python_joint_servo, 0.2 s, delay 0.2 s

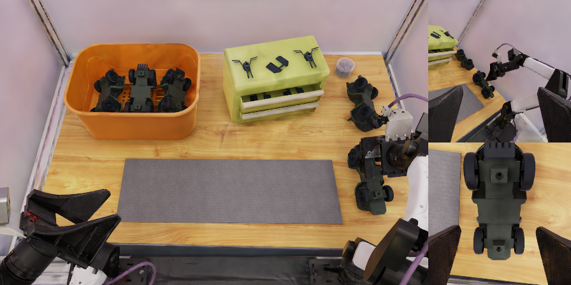R joints -28 67 51 -45 -19 -29, 244 -397 130, 54 6 -84, 11 -99 0, 85. L joints -19 3 60 -36 23 -46, 23 205 427, 69 -65 32, -68 -44 58, 85. Camera -183 21 969, 51 2 -86, 1 -100 -1
right.servo_j([-0.487, 1.167, 0.893, -0.789, -0.333, -0.515])
right.gripper.move(0.085)
left.servo_j([-0.332, 0.044, 1.040, -0.623, 0.400, -0.800])
left.gripper.move(0.085)

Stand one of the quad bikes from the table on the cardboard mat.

left.servo_j([-0.482, 0.258, 0.835, -0.188, 0.142, -1.056])
